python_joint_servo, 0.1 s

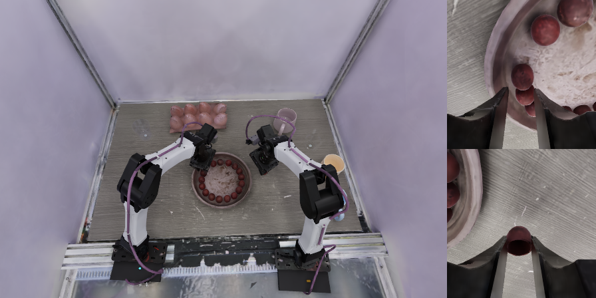R joints 20 110 78 -45 -3 -15, 349 -172 53, 19 14 -97, 58 -82 0, 29. L joints -31 116 86 -46 -1 -12, 345 97 50, 21 -10 -97, -31 -95 3, 33. Camera -105 -13 1002, 50 2 -86, 5 -100 0
right.servo_j([0.354, 1.920, 1.358, -0.778, -0.055, -0.255])
right.gripper.move(0.029)
left.servo_j([-0.541, 2.032, 1.501, -0.804, -0.013, -0.215])
left.gripper.move(0.033)

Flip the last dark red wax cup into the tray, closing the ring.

right.servo_j([0.345, 1.723, 1.229, -0.695, -0.195, -0.303])
right.gripper.move(0.023)
left.servo_j([-0.463, 1.927, 1.514, -0.856, 0.213, -0.196])
left.gripper.move(0.032)
